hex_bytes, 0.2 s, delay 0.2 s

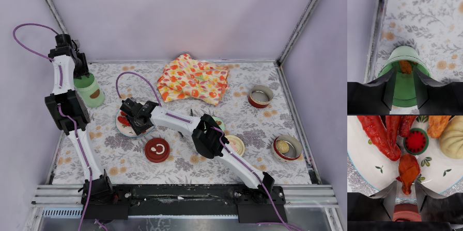R -167 909 478, -29 88 37, 79 1 61, 37. L -446 780 703, -14 83 54, 97 0 26, 32. Camera 937, -1 86 52, 100 2 0

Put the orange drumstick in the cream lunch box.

8038047FD800800800A0986680F7458218727F0A16
